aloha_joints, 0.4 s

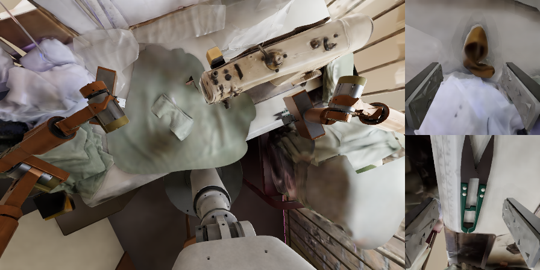R joints 136 -63 -137 -113 51 117 -41, 309 -329 50, 10 -21 -97, 92 40 0, 46. L joints 57 82 -45 -103 -24 124 40, 393 355 70, 9 34 -94, -97 24 -1, 44. Camera 276 73 680, -4 -7 -100, -6 -100 8
[0.987, 1.426, -0.783, -1.805, -0.417, 2.158, 0.699, 0.52, 2.370, -1.105, -2.388, -1.965, 0.895, 2.043, -0.720, 0.55]

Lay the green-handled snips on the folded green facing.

[0.987, 1.426, -0.783, -1.805, -0.417, 2.158, 0.699, 0.52, 2.348, -1.086, -2.418, -1.926, 0.862, 1.981, -0.743, 0.54]
